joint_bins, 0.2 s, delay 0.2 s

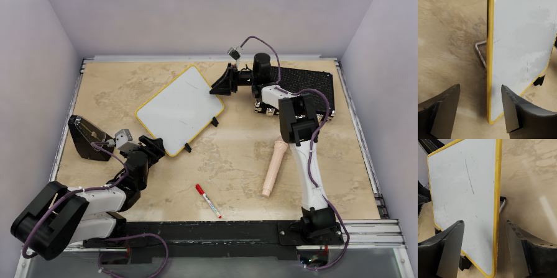R joints 13 151 112 32 -75 28, 524 -10 94, 3 100 -5, 82 -5 -58, 55. L joints -31 70 6 45 -31 -47, 293 205 78, 96 3 -28, 19 -79 58, 55. Camera -172 12 959, 48 0 -88, -1 -100 0

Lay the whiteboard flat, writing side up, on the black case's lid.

129 129 130 127 129 129 158 131 135 130 133 131 129 158
